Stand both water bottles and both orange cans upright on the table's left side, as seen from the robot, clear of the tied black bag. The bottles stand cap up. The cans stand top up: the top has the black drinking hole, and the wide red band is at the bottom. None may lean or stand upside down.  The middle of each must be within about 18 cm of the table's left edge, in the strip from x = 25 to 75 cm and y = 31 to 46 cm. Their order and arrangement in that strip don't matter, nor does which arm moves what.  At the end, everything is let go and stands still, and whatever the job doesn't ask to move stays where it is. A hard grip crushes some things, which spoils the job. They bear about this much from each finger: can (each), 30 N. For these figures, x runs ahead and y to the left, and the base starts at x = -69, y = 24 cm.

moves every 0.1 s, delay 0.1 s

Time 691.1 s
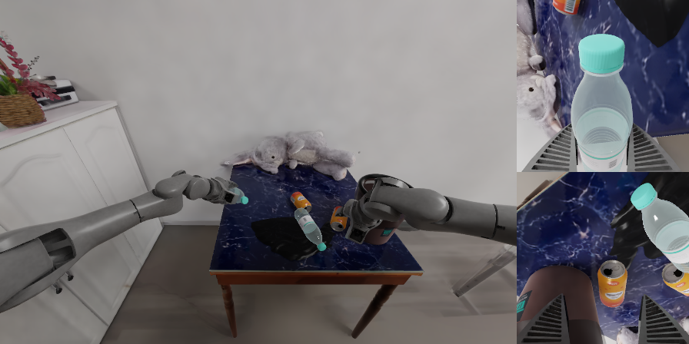C533 R585646379519583552416486553095e629557267 L469641423524562575479579442067e405563297 E500533

L502507518494476472500
L502507517493476472500
L504506516493475472500
L504508515492475472500
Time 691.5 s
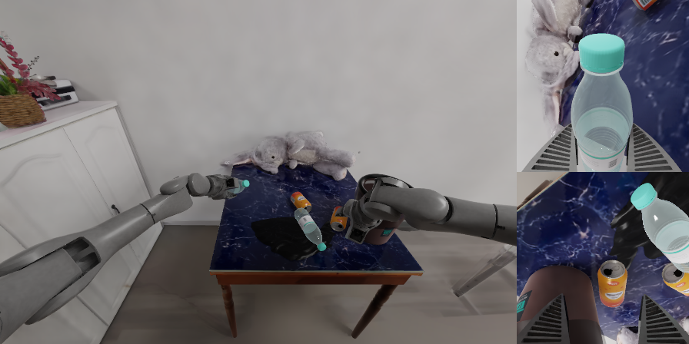C533 R585646379519583552416486553095e629557267 L471641431522558578534571438067e412571297 E500533

L506510514492475472500
L507510514492474473500
L509511511492473474500
L511511509492473475500
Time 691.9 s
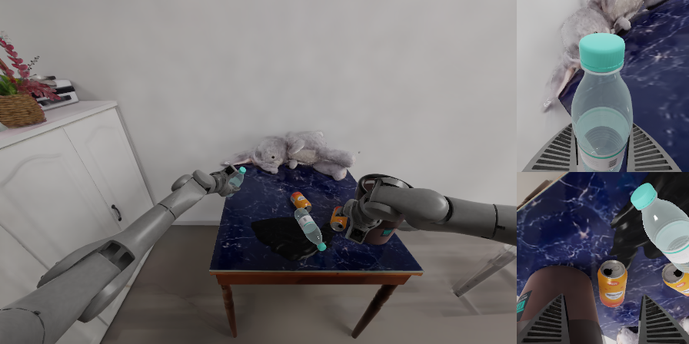C533 R585646379519583552416486553095e629557267 L473641438515559580578542455067e424579298 E500533

L513513506493473475500
L514513505494473476500
L517515502496477479500
L519514501498481482500
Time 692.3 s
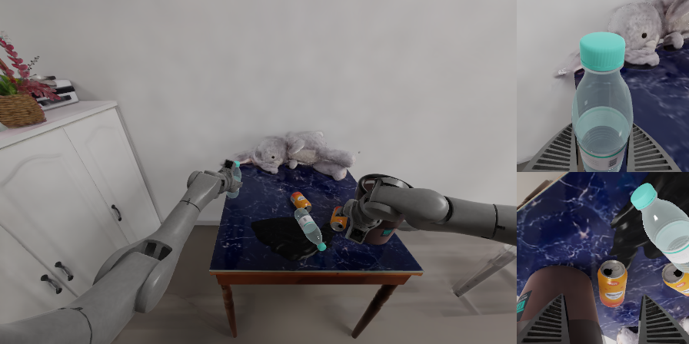C533 R585646379519583552416486553095e629557267 L476644442503561579599510488067e438584299 E500533

L515516500499488489500
L512521498499495494500
L505517499499498498500
L502512500
